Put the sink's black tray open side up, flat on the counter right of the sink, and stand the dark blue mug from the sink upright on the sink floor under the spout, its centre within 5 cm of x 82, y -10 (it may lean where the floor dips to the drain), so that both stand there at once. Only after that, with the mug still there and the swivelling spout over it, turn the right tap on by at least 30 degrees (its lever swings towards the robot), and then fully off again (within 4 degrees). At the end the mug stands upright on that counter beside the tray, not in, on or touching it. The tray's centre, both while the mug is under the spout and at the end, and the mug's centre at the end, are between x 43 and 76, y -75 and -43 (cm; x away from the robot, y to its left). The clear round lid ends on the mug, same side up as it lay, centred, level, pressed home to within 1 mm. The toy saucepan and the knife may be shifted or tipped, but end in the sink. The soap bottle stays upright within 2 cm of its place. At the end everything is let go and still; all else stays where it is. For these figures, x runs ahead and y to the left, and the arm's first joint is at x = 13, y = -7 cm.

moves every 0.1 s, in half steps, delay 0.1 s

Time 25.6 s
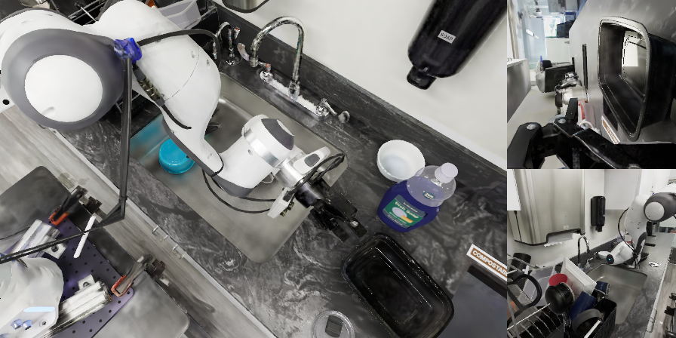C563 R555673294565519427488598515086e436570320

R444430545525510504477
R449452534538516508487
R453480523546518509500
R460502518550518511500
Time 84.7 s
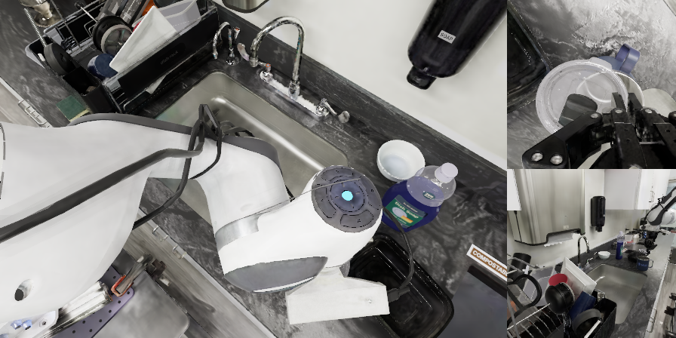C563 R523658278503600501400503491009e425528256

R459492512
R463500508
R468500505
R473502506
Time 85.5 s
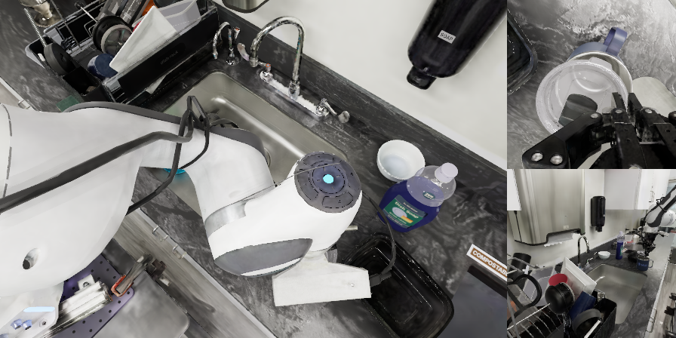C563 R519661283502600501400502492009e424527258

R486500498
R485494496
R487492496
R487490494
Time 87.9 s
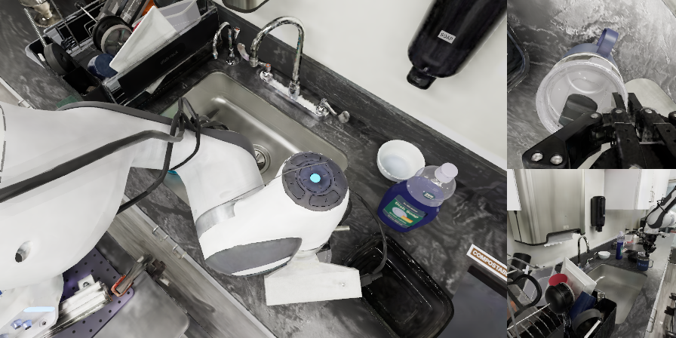C563 R516662282502600500400502492009e423526258

R502520500
R504516501
R504510501
R506504501
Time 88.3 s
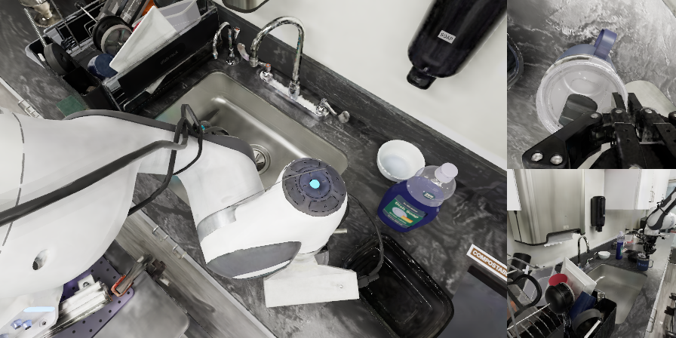C563 R516665282501600500400501491009e424527258

R506502501
R506502501
R506502501
R506502501
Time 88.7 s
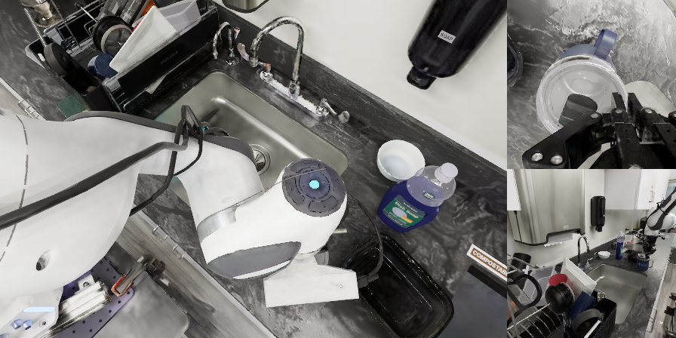C563 R516665282501600500400501491009e425527258

R504502501
R504500499
R504500499
R504500499
hold
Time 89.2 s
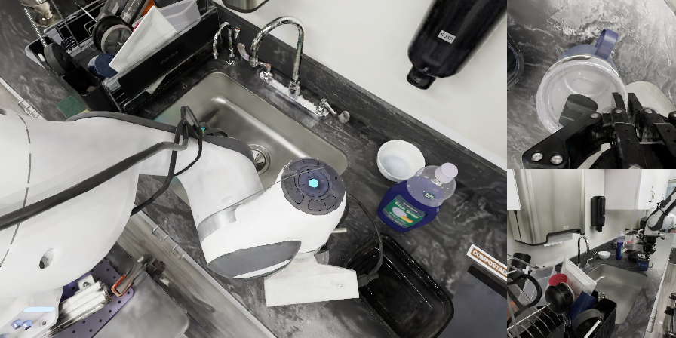C563 R516665282501600500400501491009e425527258

hold
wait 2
R500506500
R498512500
R498514500
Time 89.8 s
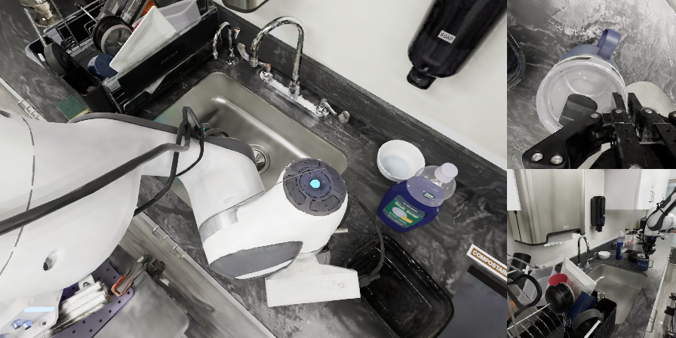C563 R516666282501600500400501491009e425528258

R500516500
R500518500
R500518500
R500514502
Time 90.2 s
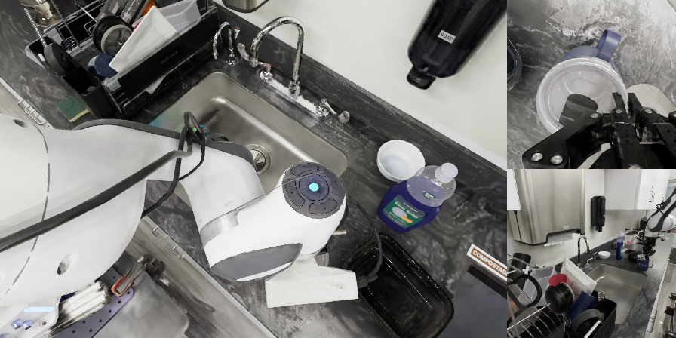C563 R516668282501600500400501491009e427529257

R498514502
R498514502
R498514502
R498514502
R498514502
R498514502
R498514502
R498514502
R498514502
R498514502
R498514502
R498514502
R498514502
R498514502500502502526
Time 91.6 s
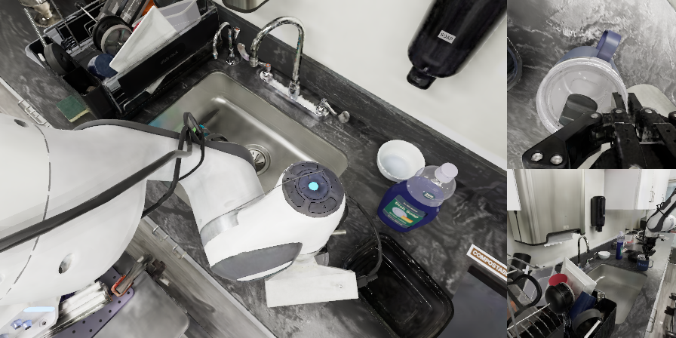C563 R516668282501600499400501491009e427529257

R498514502500502502526
R498514502500500502525
R496512503500500502516
R500506500500500500506
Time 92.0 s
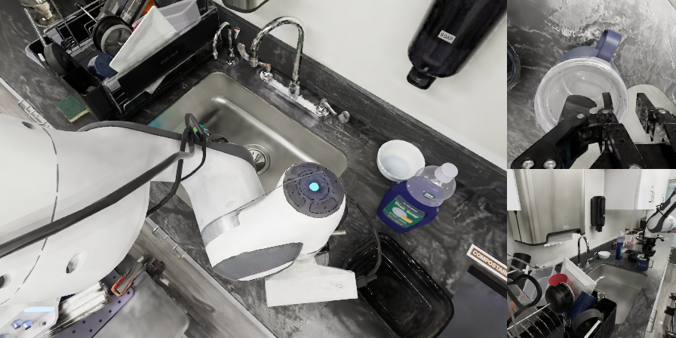C563 R516669282501600499400501491032e427529257

hold
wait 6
R502506500
R502510500
R500518500
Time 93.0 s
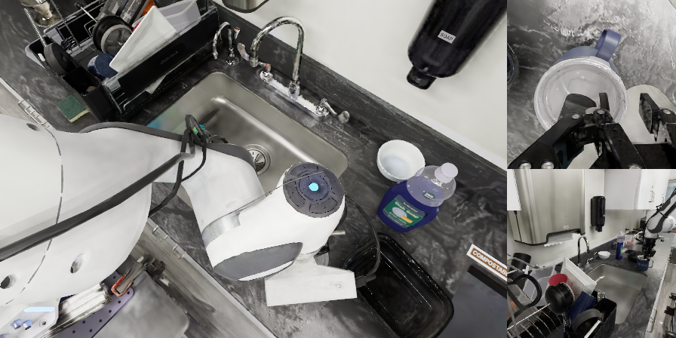C563 R516669282501600499400501491035e428529258

R500524500
R500524500
R500524500
R500486500
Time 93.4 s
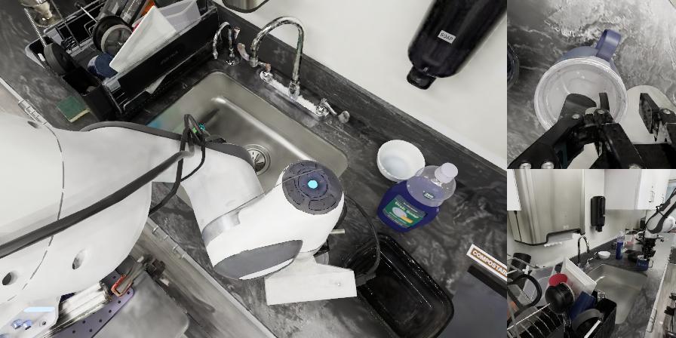C563 R516669282501600498400501491035e428529258

R500446500
R516414510
R527384520
R535370533
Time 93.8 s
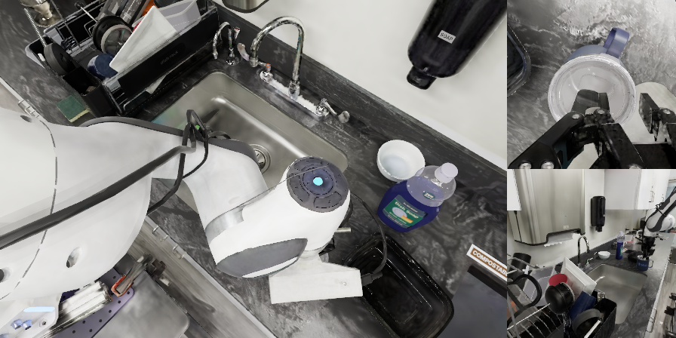C563 R520665283503600499400503493035e427529258

R541368542501496506500
R521402533501496506500
R501440520501496508500
R483470511503496508500
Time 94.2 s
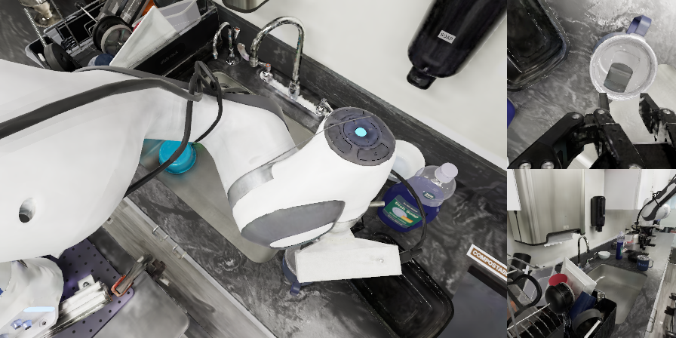C563 R528650288504600498400504493035e425527260

R475482506503496508500
R475484506503496508500
R474484504503496508500
R478484503501496506500
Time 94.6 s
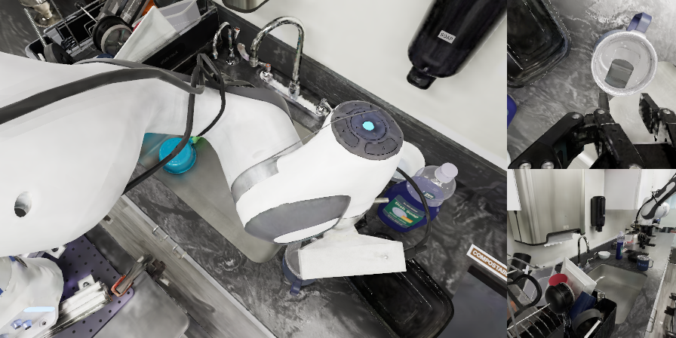C563 R528649289503600499400503493035e424527260

R484484500
R490486498
R493492497
R495498495
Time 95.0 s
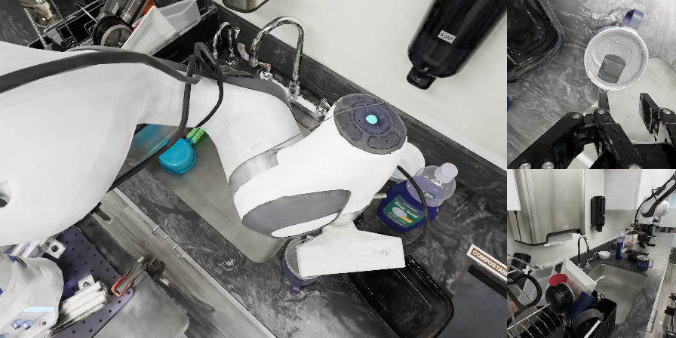C563 R526647289501600499400501491035e423526261

R495504497
R496506499
R498506500
hold
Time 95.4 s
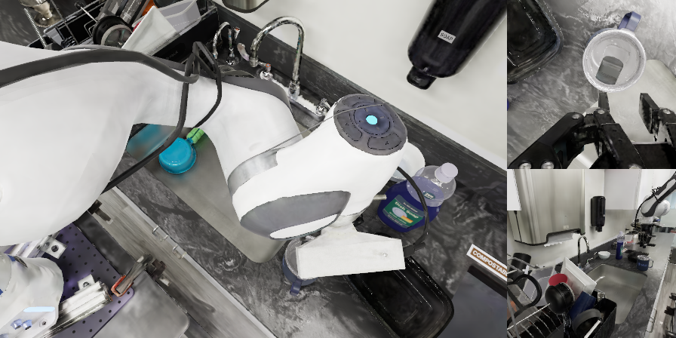C563 R526647289501600499400500491035e423526261

hold
hold
hold
hold
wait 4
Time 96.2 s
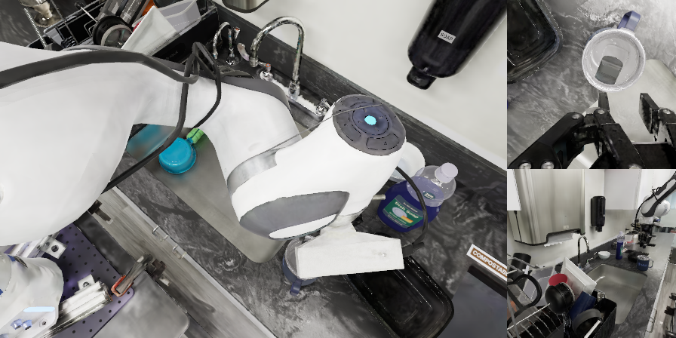C563 R526647289501600499400501491035e423526261

hold
hold
hold
hold
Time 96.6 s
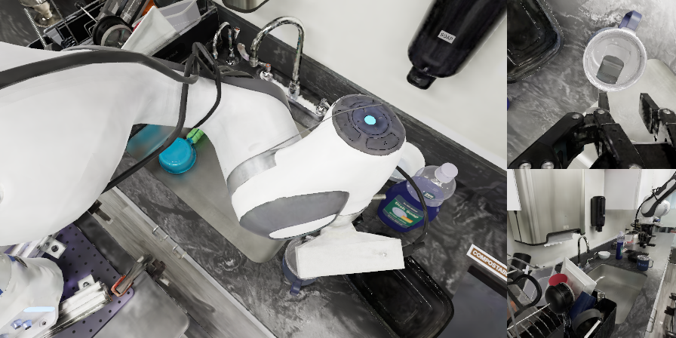C563 R526647289501600499400501491035e423526261

hold
hold
hold
hold
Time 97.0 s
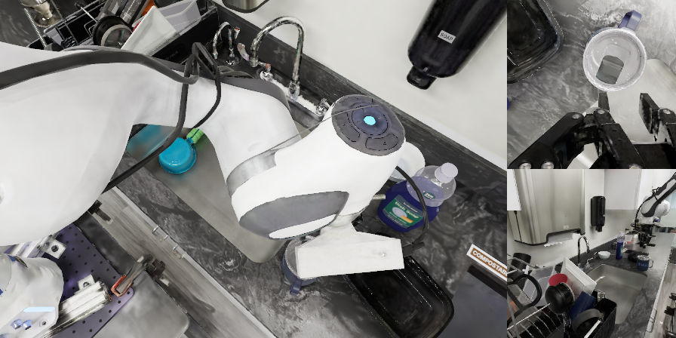C563 R526647289501600499400501491035e423526261

done
